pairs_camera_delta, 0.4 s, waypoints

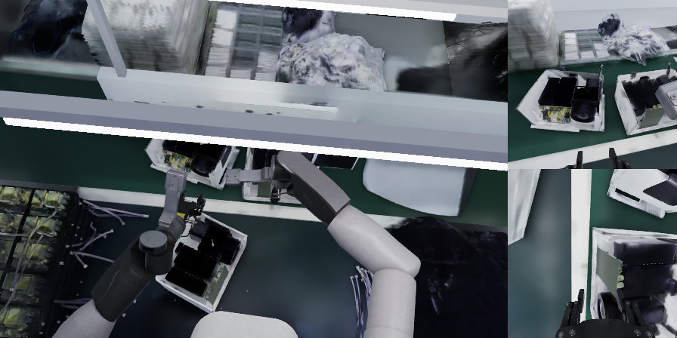R 58 59 1251, -6 24 97, 6 -97 24, 47. L -170 76 1168, 18 -41 89, 97 22 -10, 40. Camera 1291, 2 -44 -90

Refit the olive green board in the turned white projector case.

R: position x=+2 y=-23 z=+40 rotation rx=+0.8 ry=+1.3 rz=+1.1 grip=-1 | L: rotation rx=+0.0 ry=-0.1 rz=+0.0 grip=+1
